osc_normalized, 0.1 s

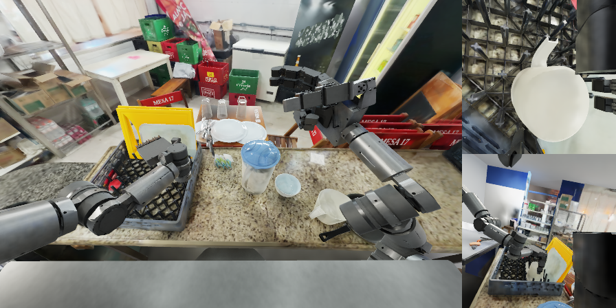R 390 -130 543, -13 98 -14, -80 -2 60, 162, tips -101 3 163, -214 -172 119, -193 -198 119, -51 -80 42, -35 -101 42. L 560 309 128, -1 -11 -99, 9 99 -11, 116, tips -106 28 156, -169 153 141, -146 175 144, -47 84 41, -28 103 41. Base. Camera 35 1 744, 68 -1 -73, 0 -100 1

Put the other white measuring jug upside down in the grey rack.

[-0.008, -0.003, 0.008, 0.008, -0.008, 0.006, -1.00, 0.000, 0.000, 0.000, 0.000, 0.000, 0.000, 0.000, 0.000, 0.000, 0.000, 0.000, 0.000, 0.000, 0.000, 0.000, -0.007, -0.007, 0.018, -0.009, 0.007, 0.004, -0.37, 0.000, 0.000, 0.000, 0.000, 0.000, 0.000, 0.000, 0.000, 0.000, 0.000, 0.000, 0.000, 0.000, 0.000, 0.000, 0.000, 0.000, 0.000]
